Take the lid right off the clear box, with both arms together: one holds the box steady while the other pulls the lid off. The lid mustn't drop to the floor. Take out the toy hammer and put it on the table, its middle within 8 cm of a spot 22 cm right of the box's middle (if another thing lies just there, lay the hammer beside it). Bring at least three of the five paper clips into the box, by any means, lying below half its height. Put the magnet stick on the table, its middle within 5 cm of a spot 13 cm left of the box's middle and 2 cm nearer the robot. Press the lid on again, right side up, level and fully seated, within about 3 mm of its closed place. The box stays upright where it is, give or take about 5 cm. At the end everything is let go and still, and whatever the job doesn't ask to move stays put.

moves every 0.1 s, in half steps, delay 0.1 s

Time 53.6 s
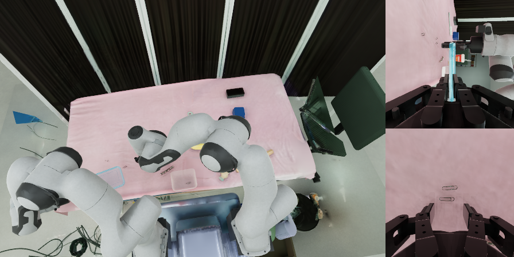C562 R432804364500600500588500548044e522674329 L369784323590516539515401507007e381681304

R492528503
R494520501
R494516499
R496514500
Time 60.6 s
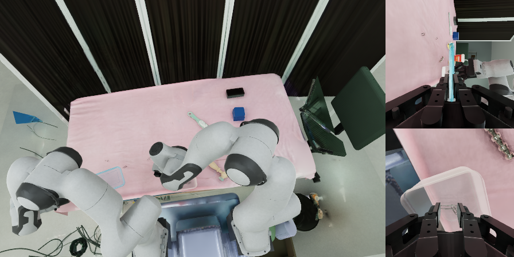C562 R478803333526595485522509597025e539657315 L369784323590516539515401507007e381681304

R513514495
R510508497500498498514
R510502497500498498509
R508498499502498498509
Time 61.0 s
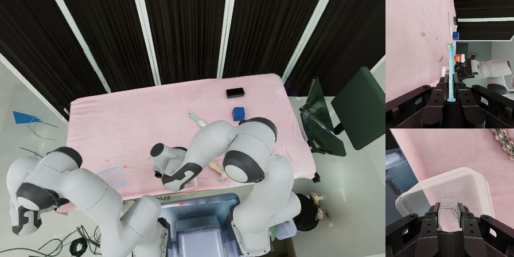C562 R479805332527595484522510597032e538658317 L369784323590516539515401507007e381681304

R508496501
R508494501
R508494501
R508494501
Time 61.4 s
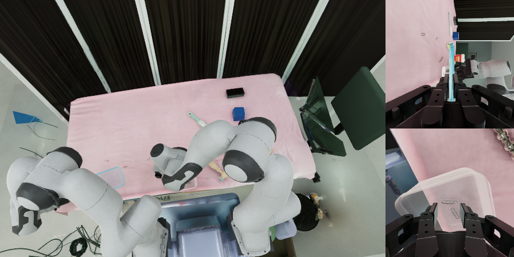C562 R479806332527595485522510597034e538658317 L369784323590516539515401507007e381681304

R508494501
R508494501
R508494501
R506494503
R504494502
R502494502
R502496500
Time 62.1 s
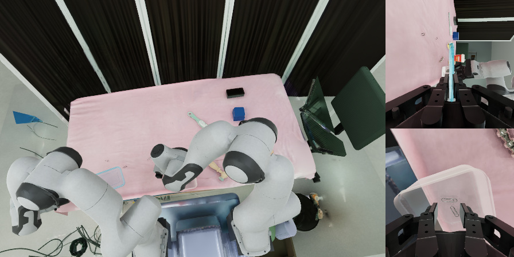C562 R479805332527595486522508597034e538658316 L369784323590516539515401507007e381681304

hold
hold
hold
hold
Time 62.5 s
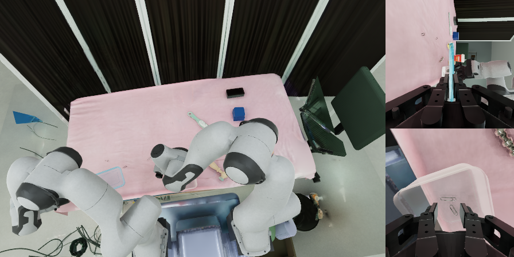C562 R480805332527595486521508597034e539657314 L369784323590516539515401507007e381681304

hold
R494456501
R489412505
R470388518498494502506
R453380539499486506506
R439414553501476510500
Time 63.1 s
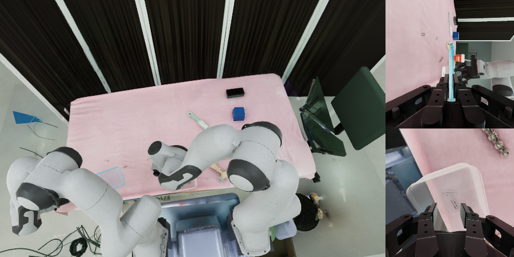C562 R476793334527595488520507598040e540654309 L369784323590516539515401507007e381681304

R431454558497470512500
R431486554493470511500
R429508558491468511500
R422522561491466511500
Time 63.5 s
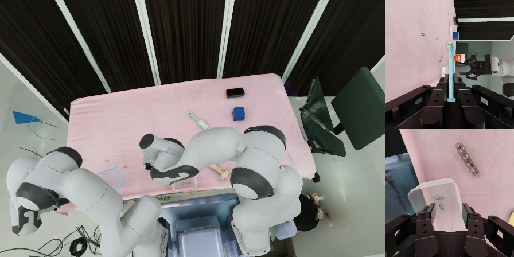C562 R467785342523597495505504600040e541654308 L369784323590516539515401507006e381681304

R422528561491466511500
R420532563490462515500
R416536560490458517500
R414538562492454519500
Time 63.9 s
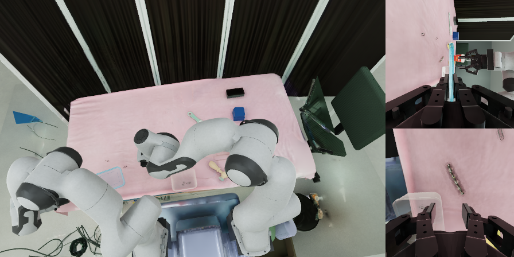C562 R458787351519598497487505599040e538658316 L369784323590516539515401507006e381681304

R412540562493452521500
R412542562493450521500
R414542562493450521500
R414546562493450521500
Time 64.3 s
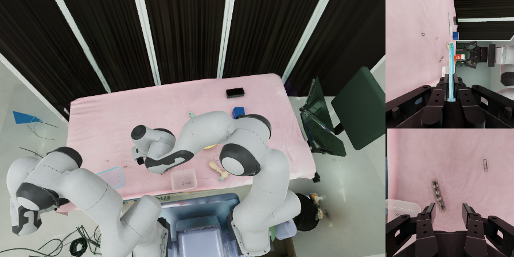C562 R448790358510599501463503593040e536663325 L369784323590516539515401507006e381681304

R418546561494452519500
R436542549494464515500
R445546542495478511500
R453548535495488507500
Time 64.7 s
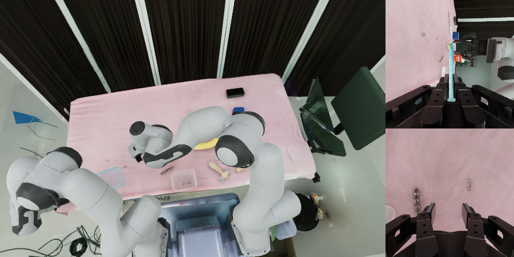C562 R440793365503600501446501584040e533669331 L369784323590516539515401507006e381681304

R458548531495492505500
R462546530495494505500
R466544528497494506500
R471540527498496504500
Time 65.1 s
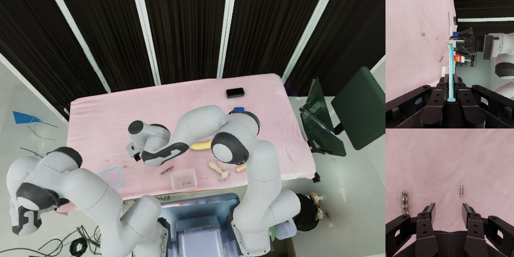C562 R436797367502600501444501583040e531673335 L369784323590516539515401507006e381681304

R475538525498496504500
R475536523498496504500
R477534523498496504500
R479534524
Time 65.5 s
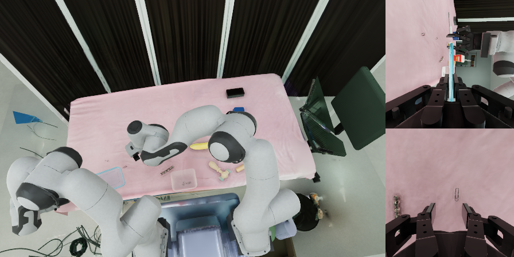C562 R434799368502600501443500582040e529676337 L369784323590516539515401507006e381681304

R483530522
R486526518
R488524517
R490522515
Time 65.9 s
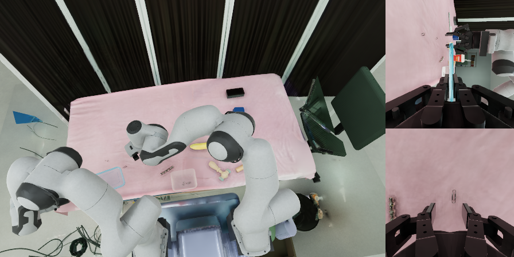C562 R432801369501600501442500582040e528677338 L369784323590516539515401507006e381681304

R490520513
R493516509
R495508505
hold
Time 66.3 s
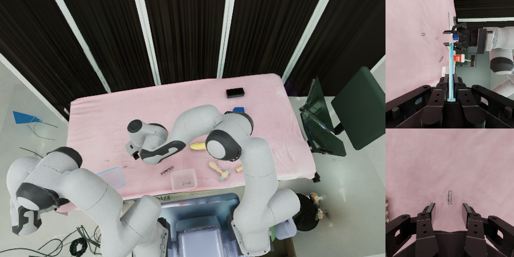C562 R431804371501600499442501581040e528679339 L369784323590516539515401507006e381681304

R498496498
R500494498
R502494498
R504494498
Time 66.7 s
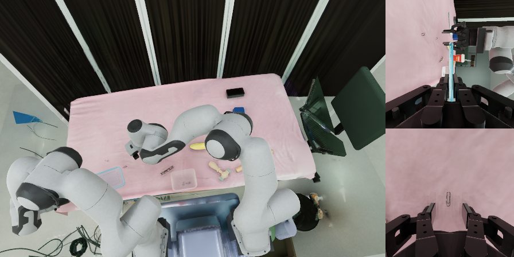C562 R431804371500600499441501581040e527680340 L369784323590516539515401507006e381681304

R504496498
R504496498
R504496498
R504496498
R504496498
R504506497500506500500
R503516494500510500500
R503518492500510500500
R503524494500508500500
R500526496
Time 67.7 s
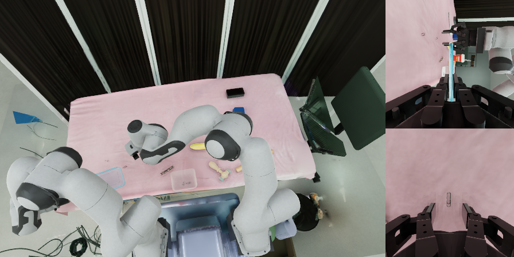C562 R431805371500600499443501582040e527680340 L369784323590516539515401507006e381681304

R500524496
R498526498
R498526498
R496528498
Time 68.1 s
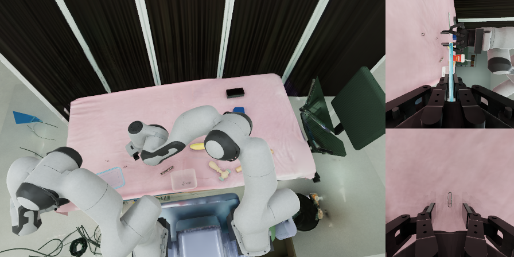C562 R432806371500600500444500583040e527681340 L369784323590516539515401507006e381681304

R496528498
R495526495
R495526495
R494524497
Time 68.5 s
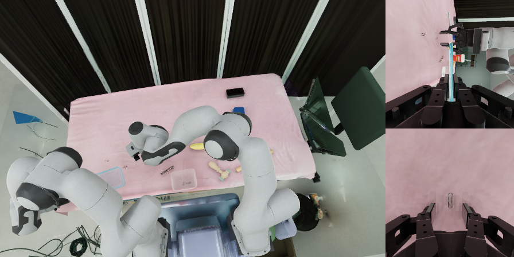C562 R432807370500600500444500583040e526681340 L369784323590516539515401507006e381681304

R494524497
R494522499
R494520499
R494518499
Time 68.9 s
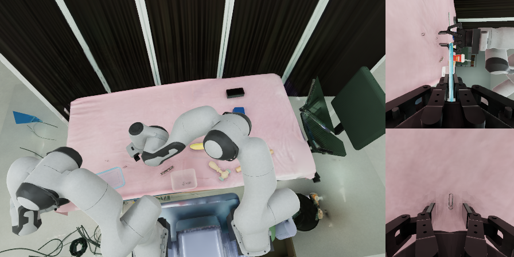C562 R432808370501600500444500583040e526682340 L369784323590516539515401507006e381681304

R494518499
R494518499500504500460
R494516499500502500460
R494512499500502500463
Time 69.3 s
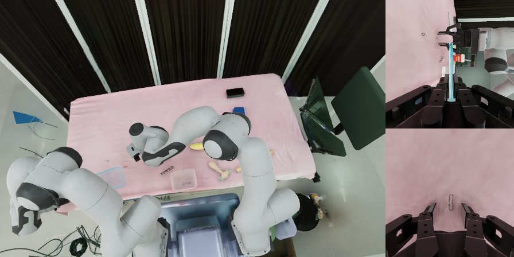C562 R432810370501600500445500583027e526682340 L369784323590516539515401507006e381681304

R494504501500500500473
R498504500498500500482
R500504498498500500492
R500504498498500500493
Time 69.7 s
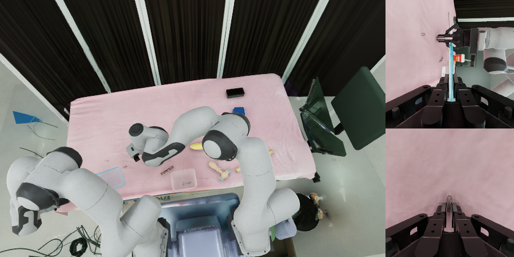C562 R431810371500600500445500583007e526682341 L369784323590516539515401507006e381681304

R500504498498500500493
R500504498498500500493
R500504498
R500504498
R500504498
R500504498
R500504498
R500504498
R500504498
R500504498
R500504498
R500504498
R500504498
R500504498
R500504498
R500504498
R500504498
R500504498
R500504498
R505458495
R507414493
R529400477497506496493
R556392467497512492493
R580400455498516486493
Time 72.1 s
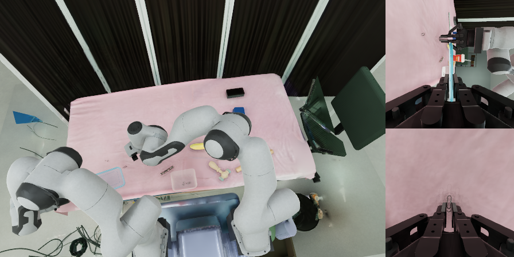C562 R430803369499600498447502585007e528679339 L369784323590516539515401507006e381681304

R600418444496518483493
R611434435496520481493
R615442431496522481493
R595454447500516486493
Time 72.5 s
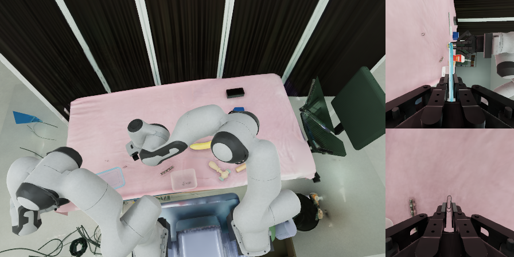C562 R438796363505600494454507589007e532672334 L369784323590516539515401507006e381681304

R597456449500518486493
R599456446500520484493
R608454439498522484493
R590458453502516486493
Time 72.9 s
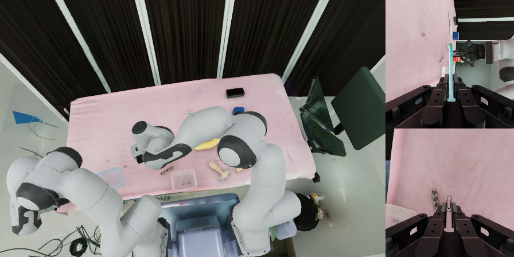C562 R449793354510599489464513592007e536665328 L369784323590516539515401507006e381681304

R595460451502516486493
R601464446502518484493
R610466439500520482493
R594470453504516486493
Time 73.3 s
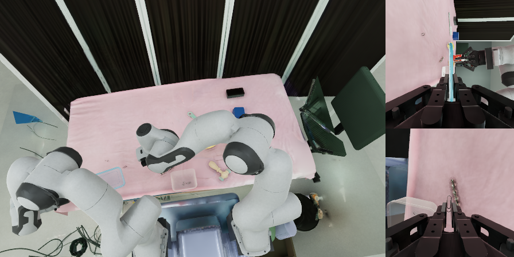C562 R457790347514598486472518594007e540660321 L369784323590516539515401507006e381681304

R598474453504516484493
R603480448504518484493
R612484441502522482493
R594486455504516484493
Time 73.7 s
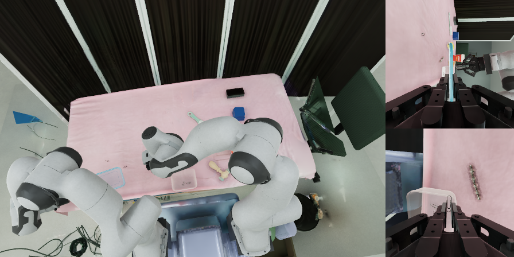C562 R465789341517597483479521596007e542656314 L369784323590516539515401507006e381681304

R585510466506512487493
R572530474507510491493
R563546475505508493493
R550536484504506497493
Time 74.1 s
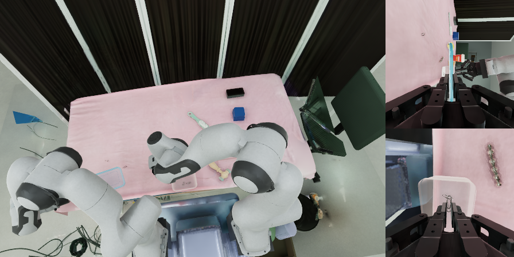C562 R475792335521596481486522596007e543653309 L369784323590516539515401507006e381681304

R539538493506504497493
R530536500506502499493
R526538503506502499493
R522536501
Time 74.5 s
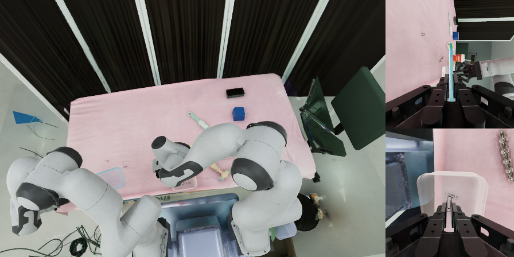C562 R478797333521596481487522597007e543654312 L369784323590516539515401507006e381681304

R520532498
R518526498
R516524498
R516522500
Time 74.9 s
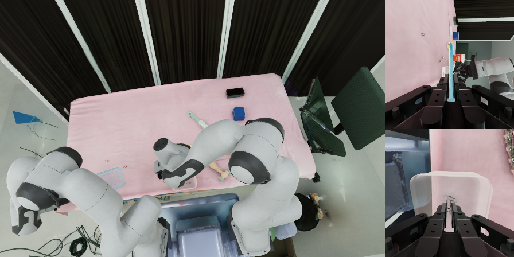C562 R478802333521596480488522597007e542656316 L369784323590516539515401507006e381681304

R518520500
R518514500
R516508502504500498514
R516504502506500499511
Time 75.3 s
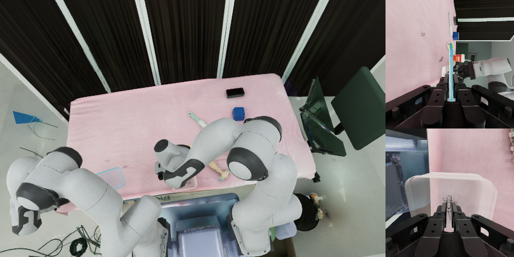C562 R479804333521596480488523597007e542657318 L369784323590516539515401507006e381681304

R516500504506500499511
R514500504506500499500
R516498504506500499500
R514498504506500499500
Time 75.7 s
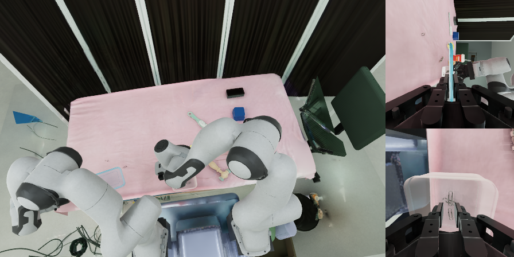C562 R479805333521596481488522597018e541658319 L369784323590516539515401507006e381681304

R514496504
R512494503
R508492503
R506494503
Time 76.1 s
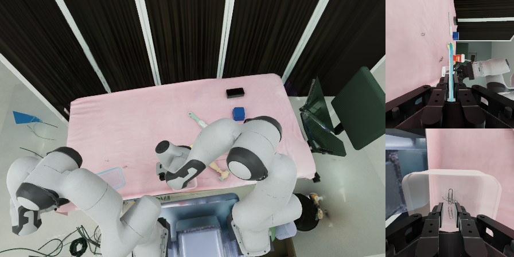C562 R480805333522596482488521597018e542657318 L369784323590516539515401507006e381681304

R502496502
hold
hold
hold
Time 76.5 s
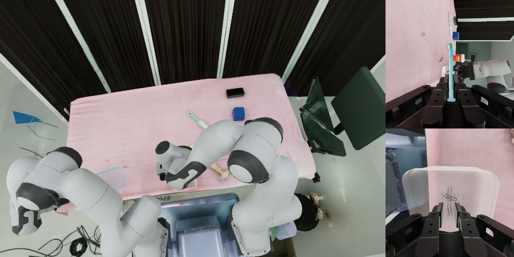C562 R481804333522596484488519597018e542656316 L369784323590516539515401507006e381681304

hold
hold
hold
hold
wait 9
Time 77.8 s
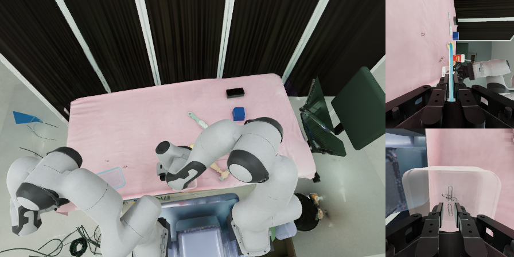C562 R481805333522596483488520597018e542657316 L369784323590516539515401507006e381681304

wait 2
R496476503 L530498502500504500494
R493456505 L560496503500508500494
R493436505 L588494505502510500494
R501438506 L580494506502508502494
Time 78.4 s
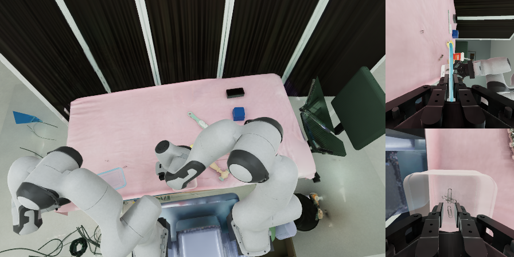C562 R478802333520596482489521597018e542656315 L373784323592514537512401507006e382680305

R515432508500496498482 L590492507503508504494
R525430507500496498482 L594490503503508506494
R534426506500496498485 L606490503503508508494
R534438504500496496495 L589490501503506508494
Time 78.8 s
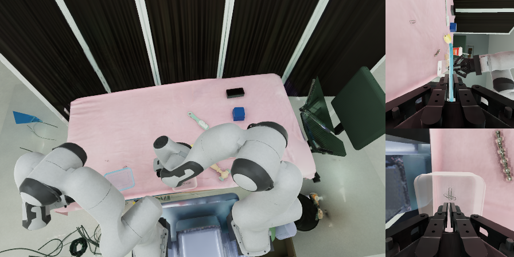C562 R477794335518596481489521597001e544653308 L385784324594513532512401507006e386677307

R546450504500496498500 L593488501505506509494
R559460499500496502500 L597488502505506507494
R569464498498498504500 L607490501505508507494
R563472500 L589492501505506507494
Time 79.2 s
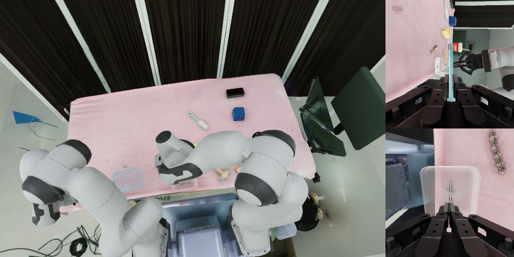C562 R480789335516597479488523597001e545650298 L396783325595513528512401506006e392672307

R566472502500498502499 L593492499503508508494
R566472500500496504499 L597492500503508508494
R570470500497496506499 L609492499503508508494
R561474499 L591492499503506506494
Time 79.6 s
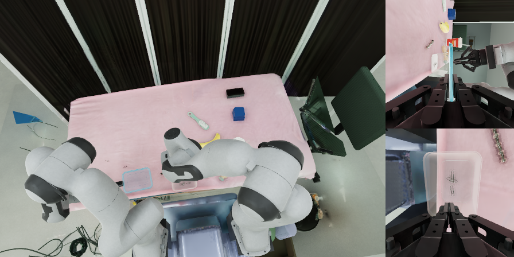C562 R487786337512597478487524596001e546649289 L408783325596514523513401505006e397668306

R559472497500498504499 L593492499505506507494
R559472493499498506499 L597494502505506507494
R564472490497498508499 L606496505505506507494
R554476488498496504499 L588496505503504506494
